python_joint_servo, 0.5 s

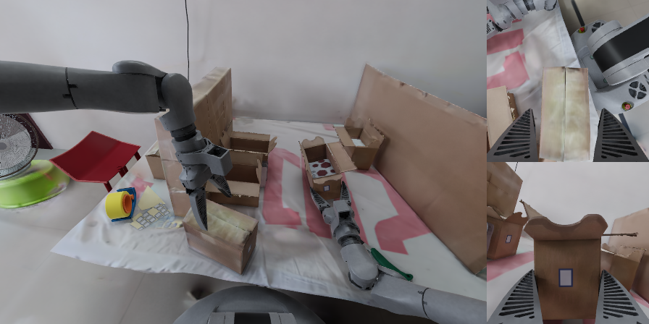R joints -35 -52 -69 -75 33 37 -46, 624 -321 90, 100 -3 0, -3 -95 30, 117. L joints -53 57 107 -121 -27 32 -69, 408 101 209, -11 -23 -97, -90 44 0, 119. Base. Camera 45 26 669, 79 0 -62, 1 -100 1
right.servo_j([-0.604, -0.902, -1.201, -1.303, 0.577, 0.651, -0.804])
right.gripper.move(0.117)
left.servo_j([-0.917, 0.996, 1.871, -2.105, -0.463, 0.550, -1.202])
left.gripper.move(0.119)
base.move(0.000, 0.000, 0.000)

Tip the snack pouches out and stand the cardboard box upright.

right.servo_j([-0.638, -0.901, -1.134, -1.314, 0.542, 0.613, -0.778])
right.gripper.move(0.077)
